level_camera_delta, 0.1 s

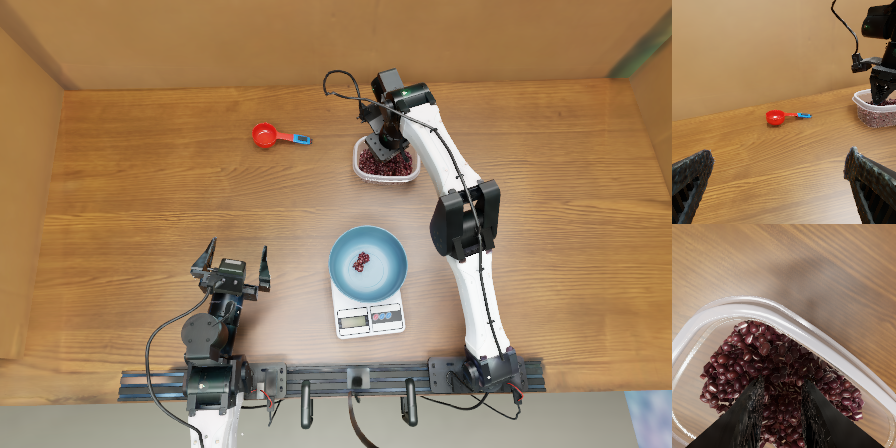R 104 836 483, -10 98 14, 81 -1 58, 24. L -193 717 208, 12 7 99, 98 15 -13, 91. Camera 903, -1 94 34, 100 1 0

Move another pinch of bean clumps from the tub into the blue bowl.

R496517499500495502506 L500500500
